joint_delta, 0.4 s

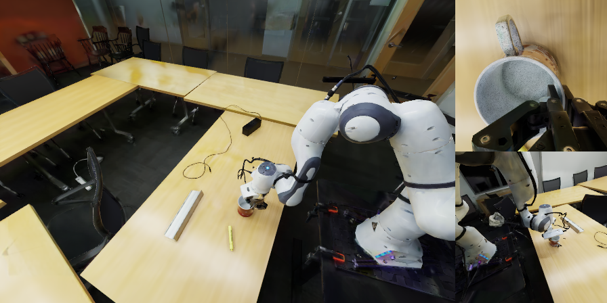R joints -20 42 6 -128 -43 174 -49, 513 -74 74, 10 -3 -99, -95 29 -10, 9. Camera 494 433 978, 21 -68 -70, -96 -28 -1

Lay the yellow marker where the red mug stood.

R495497504497501498496555
